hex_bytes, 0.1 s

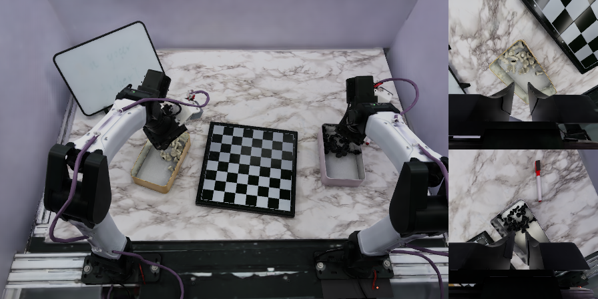R 368 856 522, 32 84 45, 79 2 -61, 27. L -169 857 498, 23 95 23, 55 7 -83, 33. Camera 953, 1 88 48, 100 -1 0

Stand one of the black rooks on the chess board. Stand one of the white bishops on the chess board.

81A7ED8517A682C8AEB3981F7E48267BA7E98DBA1C
